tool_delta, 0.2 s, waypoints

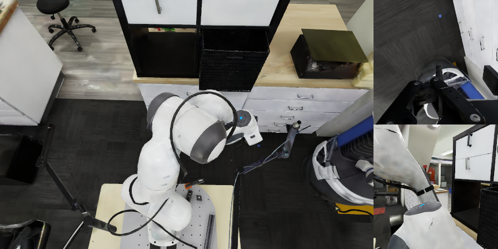R 346 973 452, 40 88 24, 34 -39 85, 58. Camera 1047, 0 89 45, 100 0 0

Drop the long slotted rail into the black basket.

R484460510503488506499
